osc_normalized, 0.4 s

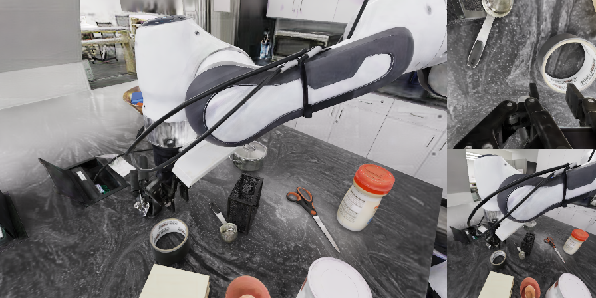R 645 344 116, 3 1 -100, 7 100 1, 36. Camera 388 571 483, 44 -70 -56, -83 -55 4

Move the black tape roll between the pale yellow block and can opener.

[-0.001, 0.002, -0.008, 0.000, -0.005, -0.003, 0.17]
